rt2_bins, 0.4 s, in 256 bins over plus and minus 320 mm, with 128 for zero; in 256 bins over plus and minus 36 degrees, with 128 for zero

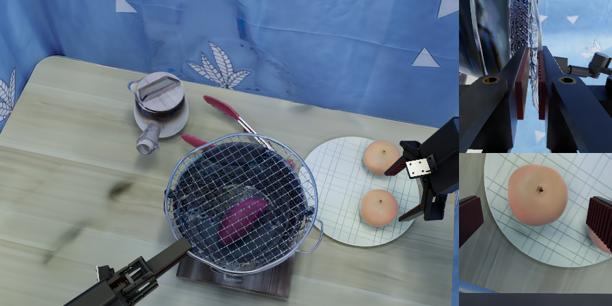R 481 -282 95, -2 28 -96, 94 33 8, 85. L 278 84 181, 74 -67 0, 1 1 100, 7. Camera -5 -47 1024, 49 9 -87, 17 -98 0

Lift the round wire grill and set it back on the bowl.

0 128 128 128 128 128 128 0 128 128 128 128 128 128 138
